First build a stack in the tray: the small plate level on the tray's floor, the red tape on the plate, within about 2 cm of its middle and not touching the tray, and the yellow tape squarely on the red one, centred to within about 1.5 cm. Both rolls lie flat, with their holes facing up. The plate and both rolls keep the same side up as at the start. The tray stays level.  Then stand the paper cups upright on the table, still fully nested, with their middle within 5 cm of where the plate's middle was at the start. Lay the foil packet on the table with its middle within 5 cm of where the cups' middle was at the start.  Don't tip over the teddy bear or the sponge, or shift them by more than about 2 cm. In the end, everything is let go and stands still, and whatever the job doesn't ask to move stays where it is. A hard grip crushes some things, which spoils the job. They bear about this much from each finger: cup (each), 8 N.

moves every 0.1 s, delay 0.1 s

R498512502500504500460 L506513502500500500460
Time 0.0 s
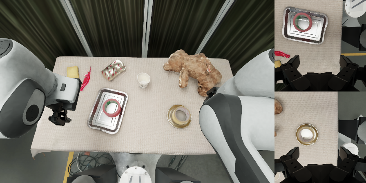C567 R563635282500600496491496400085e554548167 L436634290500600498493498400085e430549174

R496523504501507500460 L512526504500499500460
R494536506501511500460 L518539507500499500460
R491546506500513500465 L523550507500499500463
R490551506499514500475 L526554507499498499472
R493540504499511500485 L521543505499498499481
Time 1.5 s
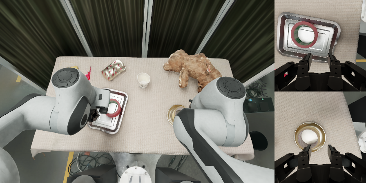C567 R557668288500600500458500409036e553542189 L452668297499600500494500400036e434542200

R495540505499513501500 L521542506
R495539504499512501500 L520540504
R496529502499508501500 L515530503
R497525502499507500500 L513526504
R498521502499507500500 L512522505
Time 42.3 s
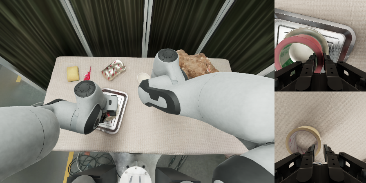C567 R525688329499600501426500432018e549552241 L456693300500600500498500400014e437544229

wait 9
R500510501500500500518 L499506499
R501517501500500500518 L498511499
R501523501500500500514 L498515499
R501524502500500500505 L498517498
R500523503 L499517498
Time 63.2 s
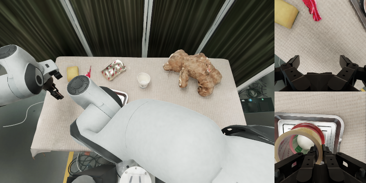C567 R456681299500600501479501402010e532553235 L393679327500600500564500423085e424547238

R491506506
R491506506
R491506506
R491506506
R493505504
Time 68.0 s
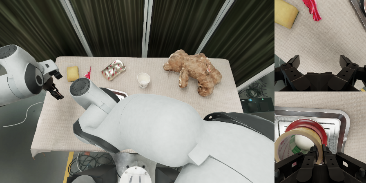C567 R453689300500600500479500402010e528557241 L393679327500600500564500423085e424547238

hold
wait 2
R501499499500499500540
R501499499500499500540
R501499499500499500540
R501499499500499500540
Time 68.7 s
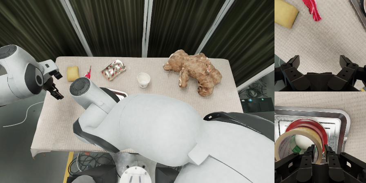C567 R453689301500600500479500402026e528557241 L393679327500600500564500423085e424547238

R501484499500499500540
R501469499500499500540
R502470498499499500535
R509468501500495496525
R516470504501491493516
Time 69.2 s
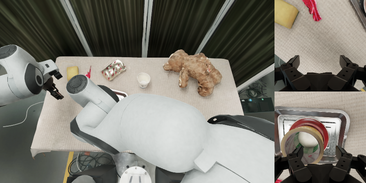C567 R453684302501600502479502402074e529556239 L393679327500600500564500423085e424547238

R524479510503486489506
R529487516504482485500
R533494519505481483500
R533498520505480483500
R531501520505479483500
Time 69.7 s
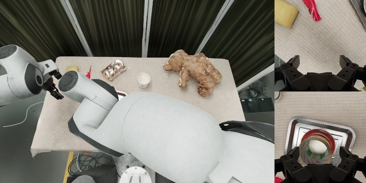C567 R461677307515598509497509400085e531554237 L393679327500600500564500423085e424547238

R530503520504479482500
R529505519504479482500 L511503507
R527507520504479482500 L522505514
R524509518503481484500 L534508521
R521511515502483485500 L540511528
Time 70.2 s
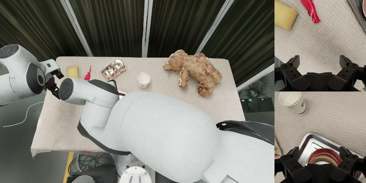C567 R473677316533591524525516404085e529555237 L396679328500600500564500423085e425547239

R519511513502485487500 L541513531
R519511512502486487500 L540514533
R519512511502486487500 L539515534
R519512510502486487500 L537515534
R520513509501486487500 L538515534
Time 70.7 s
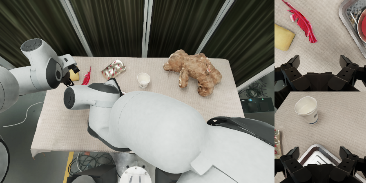C567 R480680323542583536544517412085e527557239 L412682337501600500563500423085e428549245

R520514508501486487500 L538514534
R520513508501486487500 L538514534
R520513508501486487500 L538514534
R521513508502486487500 L538514534
R520514507502486487500 L538514533
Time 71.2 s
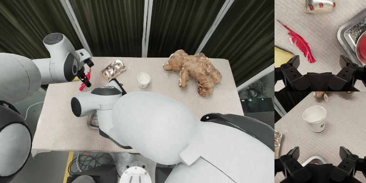C567 R486683328547574548560513421085e526559241 L427685347501600501564500423085e431554253

R520514507501486487500 L538514533
R519514506501487488500 L536513531
R517513504501489490500 L531512528
R515512503501490491500 L526510524
R510509499500494494500 L515507518
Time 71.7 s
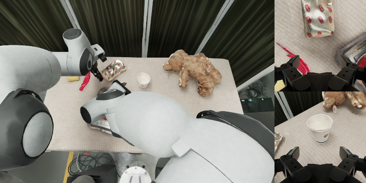C567 R493687334548564559574507433085e524560243 L441689357502600502564501423085e435559260

R508509498500495496500 L511506515
R507508497500496496500 L509505513
R507508497500496496500 L509504512
R507508497500496497500 L510504511
R507508496500497497500 L509504511
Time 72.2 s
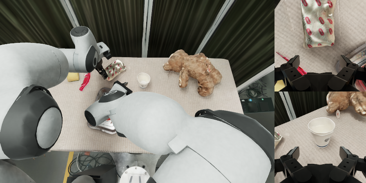C567 R495688336548560564578503438085e524561244 L446691362502600502564500423085e437562264

R507508496500497497500 L509504510
R507508496500498498500 L508504510
R507508496500498498500 L507504509
R506508495 L505503508
R505508494 L503502506
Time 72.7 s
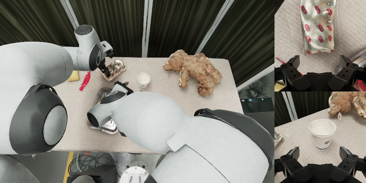C567 R496688337547558566581501441085e523562244 L449692364502600502564500423085e438564266

R504507493 L501501505
R504507493 L499501504
R503506493 L499501503
R502504495 L499501503
R501502498 L499501503
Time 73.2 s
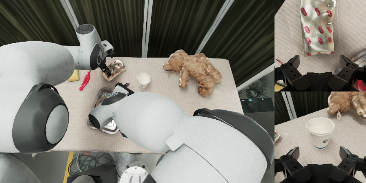C567 R497690336548558566581501441085e523562244 L450692365502600501564499423085e439565266

L499501503
L498501502
L498501501
L498500500
hold
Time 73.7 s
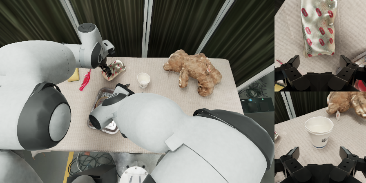C567 R498690335548558566581500441085e523562244 L450692365500600500564499423085e439566267

hold
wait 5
R506506509 L502503502
R512513517 L504507505
R520522525 L505512505
R523529529 L504515505
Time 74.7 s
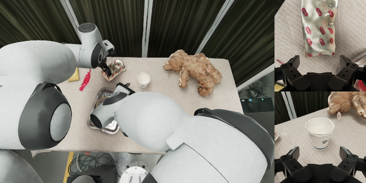C567 R499691337547558567581501442085e523563245 L450693366500600499564499423085e439566268

R520529527 L503516504
R517528525 L502516504
R512524522 L501515505
R508521519 L501513506
R506518516 L502512507503500499500
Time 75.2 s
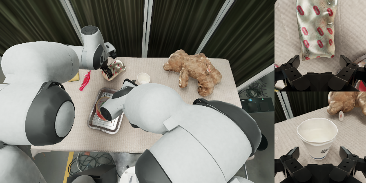C567 R506698346548558566581500442085e523568251 L450697365500600497564498423085e440568269

R505516514 L502513507503500499500
R505514512 L502513507503500499500
R505513511 L502514506
R504511509 L502512506
R502509507 L502512506
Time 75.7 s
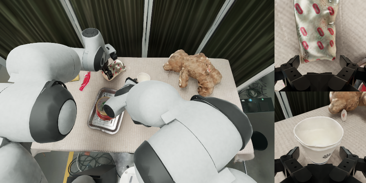C567 R508702350548558567581500442085e523571254 L450700365500600498564498423085e440570271

R501507505 L503513506
R500506504 L503512506
R500505503 L503510506
R500505503 L503508506
R500505502 L502507506
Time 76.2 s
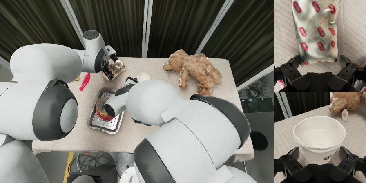C567 R509702350547558567581501442085e523572255 L450702365500600498564498423085e440571272

R500504502 L502506506
R500503501 L502505505
L502503503
L502501502
hold
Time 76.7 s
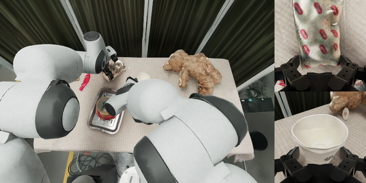C567 R509704351547558566581501441085e523573256 L451704366500600500564500423085e440572273

hold
hold
hold
hold
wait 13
R500499499500500499480 L499500499500500500486
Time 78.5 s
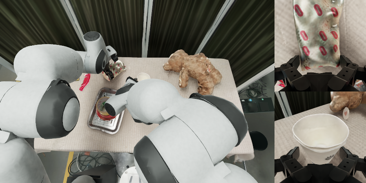C567 R509704351547558566581501441085e523573256 L451704366501600500564500423085e440572273

R500498499500500499480 L499500499500500500486
R500498499500500499484 L499500499500500500489
R500498499500500499494 L499501498
R500498499 L500502498
R500498499 L500502498
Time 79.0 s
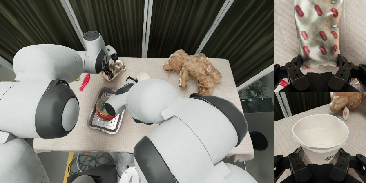C567 R509704351548558566581501441064e523573256 L451704367501600500564500423073e440572273

R500491499 L500502498
R500483499 L500502498
R501474498 L500502498
R501467497 L500502498
R512470485498504500500 L500501498
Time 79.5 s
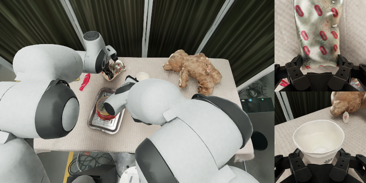C567 R508699352547557567581501442064e524571255 L451704367501600500564500423073e440572273

R523475474498509500500 L500501498
R533486463497513500500
R537494458497515500500
R530499465498512501500
R530500466499512501500
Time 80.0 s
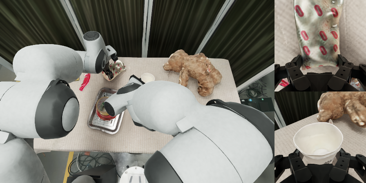C567 R516692345554557562575500434064e527564249 L451704367501600500564500423073e440572273

R531500465499513502500
R526500471499512502500
R528500468499513502500 L500487498
R530500466500514502500 L500474498
R525500471500512502500 L500471498
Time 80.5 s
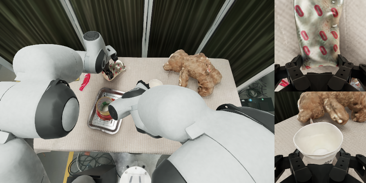C567 R527692335562557554566499425064e530560246 L451703366501600500564500423073e440571272

R525500470500512502500 L512467492
R525500470500512502500 L523465486
R525500471500512502500 L530467482
R525500471500513502500 L537474477
R525500470500513502500 L540481475500500501500
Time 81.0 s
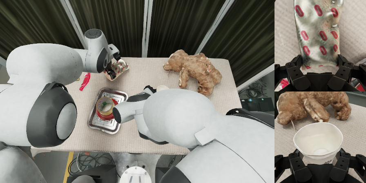C567 R536692325568557546557499418064e532557243 L457697363502600500563499423073e441568269

R525499470501513502500 L541487474
R518499477501511502500 L529489482
R519500477501511502500 L528490484
R520500476500511503500 L529489485
R523500473500513502500 L534490484
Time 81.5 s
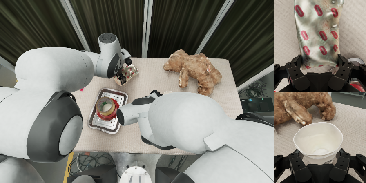C567 R544692317573557538547499412064e534555241 L472697354502600498563497422073e446565265

R519500478500511502500 L528489488503500501500
R519500477501511502500 L530489487503500501500
R518500477501511502500 L530489487503500501500
R518500476501511502500 L529489488503499501500
R517500477500510502500 L528490489503500502500
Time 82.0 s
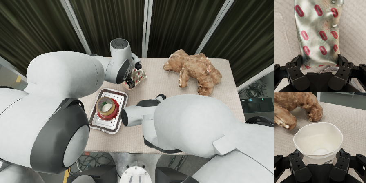C567 R551692309577557530537499407064e536554240 L484698347502600497562497422073e451564263

R512500484501508502500 L518489495504500502500
R511500486501507502500 L515489498504500502500
R510500487501507502500 L511489500504499501500
R510501487500507502500 L510488500504499501500
R509501487500507502500 L510488501504499501500
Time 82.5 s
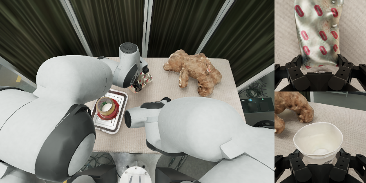C567 R555692304578557526531499405064e538553238 L493699343502600497562497422072e454563261

R508500489501507502500 L510488501503500502500
R507500490501507502500 L509488501503500502500
R507500491501506502500 L509488502503500502500
R507500491501506502500 L508489502503500502500
R506501492501506502500 L507489502503500502500
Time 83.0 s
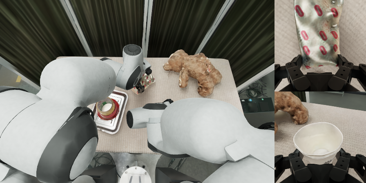C567 R558692301579557522528499404064e538552238 L496699341502600497562497422072e455563260

R505501493500505502500 L504489504503500501500
R503501495500504502500 L502489505503500501500
R502501497500504502500 L500488507503499501500
R501500497500504502500 L500488507504499501500
R501500498501504502500 L500488507504499501500
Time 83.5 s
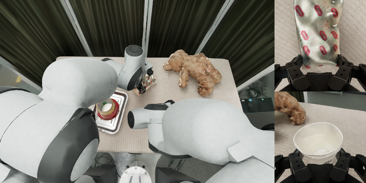C567 R559692300580557521526499403064e539552237 L498699340502600497562497422072e455563260

R501500498501504502500 L500489506503500501500
R501501499500503502500 L499492504
L499496502
hold
R498502501 L498502499
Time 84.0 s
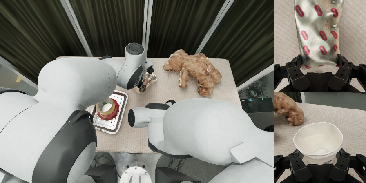C567 R560692299580557519523500403064e539551237 L498695342501600500562499422072e455562259

R498502501 L499503499
R498502502
R498501502
R499501501
hold
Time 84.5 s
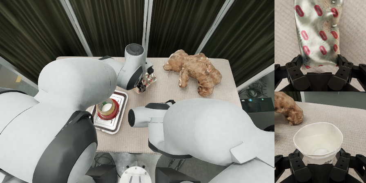C567 R560692299579558518522500403064e539551237 L498696341501600500562500422072e455562259

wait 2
R500506501 L501510501
R500511501 L500517501
R500513501 L501520501
R501517501 L501522502
R501519502 L502520503
R501520503 L502517504
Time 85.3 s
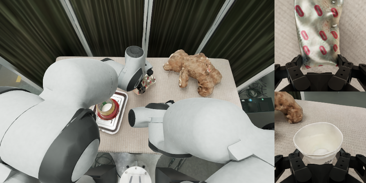C567 R559694298579559518522500403064e539552238 L497700340500600499562499422072e456563260

R501517503 L503512505
R500516504 L503508505
R500515504502499498500 L503505506
R500516504503499498500 L503503506
R500516504503499499500 L503503506
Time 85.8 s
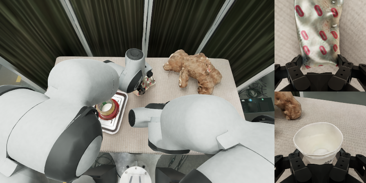C567 R559698298579559517522498402064e537554241 L497703340500600499562499422072e456565262

R500515505503499499500 L503503506
R500512505502498499500 L503503505
R501509505502498498500 L502503504
R501507505502498498500 L502503503
R501506505503499499500 L501502502
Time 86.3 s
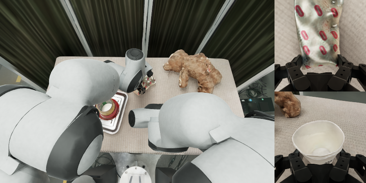C567 R559700298579559517522498402064e536556243 L497703341501600500562499422072e457565262

R501506505503499499500
R501506503
R500505502
R500503501
hold
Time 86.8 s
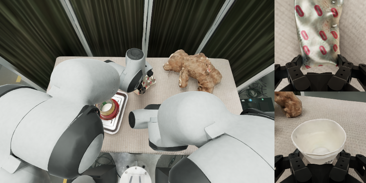C567 R560702299579558519523500403064e536557245 L498703342501600500562500422072e457566262

hold
R499498500
R499498500
R500498499
R500498499
R500498499
R500498499
R500498499
R500498499
R500498499
R500498499
R500498499
R500498499
hold
R500499498
R500500498
R500500498
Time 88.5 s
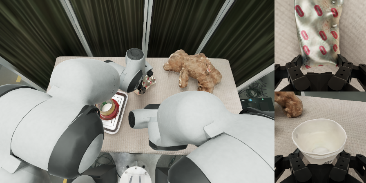C567 R559702300579558519523501403064e535557245 L498703342501600500562500422072e457566262

hold
hold
hold
hold
R500500500499500500521 L500500499500500501513
R500500500499500500521 L500500499500500501513
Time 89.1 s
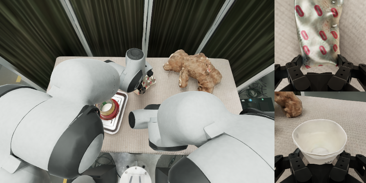C567 R559702299579558519523501403066e535557245 L498703342501600500562500422073e457566262

R489492498499500500517 L500500499500500500511
R479485496499500500507 L501496501
R468477493 L501489502
R461470491 L501484503
R460467490 L501481502
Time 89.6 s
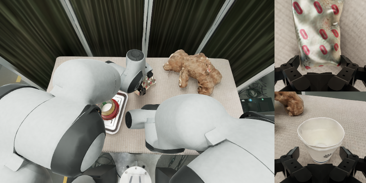C567 R554699298578560519523501403085e535555242 L497705341500600500562500421085e457566263

R461466490 L500473501
R462466490 L499466499
R475475493 L499458497
R486484496 L498454496
R497492498499502497500 L498455495
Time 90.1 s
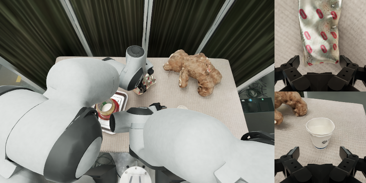C567 R540689295578560521525501403084e535551233 L498698343501600501562500421085e456564261

R502497499499502497500 L498460494
L497471493
L497477492
R498502501 L497480492
R499503501 L497481491
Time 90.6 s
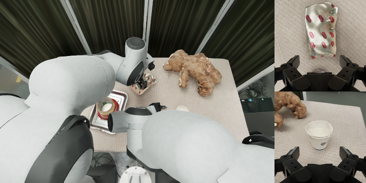C567 R540687294579558519523501403084e535550232 L498688344500600502562501421085e454560256

R500504501 L498480492
R500504501 L498480492
R501502501 L498479492
L498479492
L498482492
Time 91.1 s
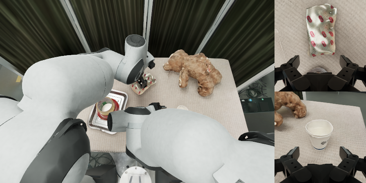C567 R540688294579558519523500403084e534551233 L498685344500600501562501421085e454558255

L498485492
L498489492
L498491492
L499492493
L499494493
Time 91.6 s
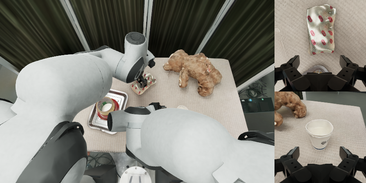C567 R540688294579558519523500403084e534551234 L498682343500600501562501421085e453557253

L500497494
L500499495
L500501497
hold
L500501502
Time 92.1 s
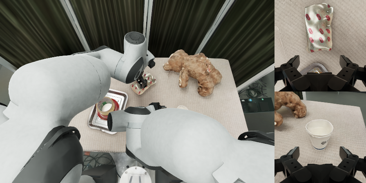C567 R540688294579558519523500403084e534551234 L498681341500600500562500422085e452556252

L500501503
L501501503
L501501503
L502501502
L502501502
L501501502
L501501503
L501501503
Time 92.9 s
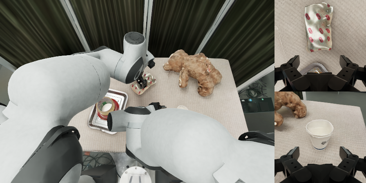C567 R539687295579558519523500403084e534551233 L497681341501600500562499422085e452556252

L501501503
L501501503
L501501503
L501501502
L501501502
L501501502
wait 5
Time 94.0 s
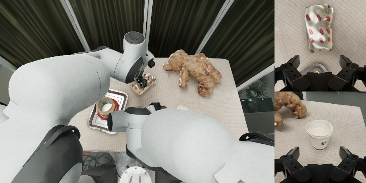C567 R540687294579558519523500403084e534551233 L498681342501600500562500422085e452556252

hold
hold
hold
hold
hold
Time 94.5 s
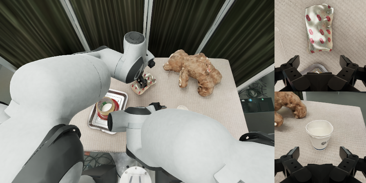C567 R540687294579558519523500403084e534551233 L498681342501600500562500422085e452556252

hold
hold
hold
hold
hold
